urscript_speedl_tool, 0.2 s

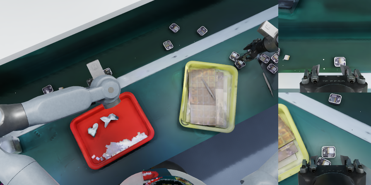R 469 1135 510, -25 95 18, 58 0 82, 60. L -173 1075 380, -22 87 45, 90 0 44, 56. Camera 1197, 0 96 28, 100 0 0

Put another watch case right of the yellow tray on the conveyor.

speedl(in_tool([0.008, 0.003, 0.138, -0.01, 0.00, 0.01]), a=5) # right
rq_move(107) # right
speedl(in_tool([0.000, -0.002, -0.001, 0.00, 0.00, 0.00]), a=5) # left
rq_move(115) # left
